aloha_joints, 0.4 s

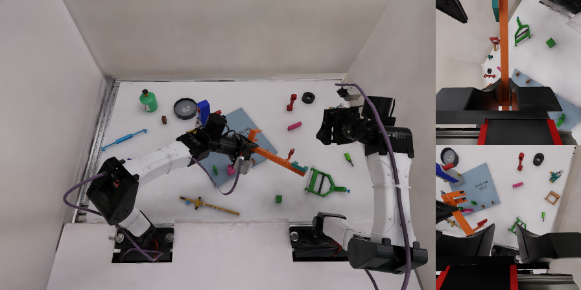R joints -8 62 78 -63 -18 -9, 257 -292 281, 69 22 -69, 20 -97 -11, 50. L joints -45 90 61 -2 44 73, 251 -78 197, -5 -93 -36, -61 32 -72, 16. Camera -169 41 950, 50 1 -87, -1 -100 -1
[-0.787, 1.567, 1.068, -0.031, 0.768, 1.278, 0.17, -0.136, 1.075, 1.370, -1.099, -0.312, -0.163, 0.52]

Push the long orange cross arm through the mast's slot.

[-0.814, 1.595, 1.027, 0.087, 0.681, 1.449, 0.00, -0.092, 1.146, 1.447, -1.206, -0.486, -0.224, 0.53]
